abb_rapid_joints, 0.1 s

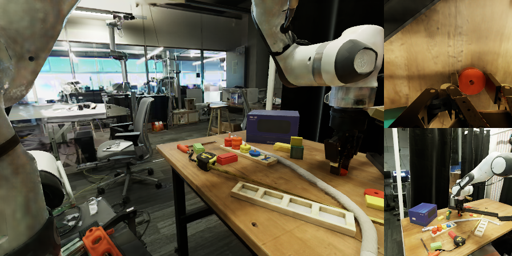R joints -16 39 0 -91 1 130 -94, 669 -193 14, 0 0 -100, -98 22 0, 36. Camera 63 -302 246, 62 75 -22, 76 -65 -3
MoveAbsJ [-16.3,39.2,0.1,-91.4,0.8,129.9,-94.1], vmax, fine, tool0;
g_MoveTo 35.5;

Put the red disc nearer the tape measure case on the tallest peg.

MoveAbsJ [-16.0,37.5,-0.1,-92.1,0.4,128.9,-93.7], vmax, fine, tool0;
g_MoveTo 0.0;
